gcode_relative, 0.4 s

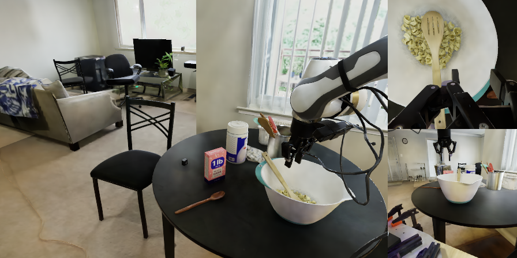R 470 0 264, 9 0 -100, -23 97 -2, 44. Camera -93 513 701, 87 -25 -42, -28 -96 0

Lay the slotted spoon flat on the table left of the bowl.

G91 G1 X30.8 Y-18.8 Z-26.4 A0.9 B-1.3 C3.7 S45.3
